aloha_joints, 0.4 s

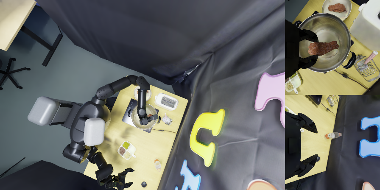R joints -4 -8 -18 -133 37 71 67, 483 -354 235, 78 18 -60, 24 -97 3, 92. L joints -72 52 -92 -119 162 -21 79, 375 152 135, -1 0 -100, 65 -76 -1, 55. Camera 337 202 1446, -6 14 -99, 93 38 0
[-1.257, 0.905, -1.605, -2.070, 2.833, -0.361, 1.382, 0.59, -0.062, -0.147, -0.309, -2.322, 0.645, 1.232, 1.168, 1.00]

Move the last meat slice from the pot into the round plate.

[-1.303, 1.124, -1.572, -2.228, 2.864, -0.248, 1.410, 0.16, -0.062, -0.147, -0.309, -2.322, 0.645, 1.232, 1.168, 1.00]
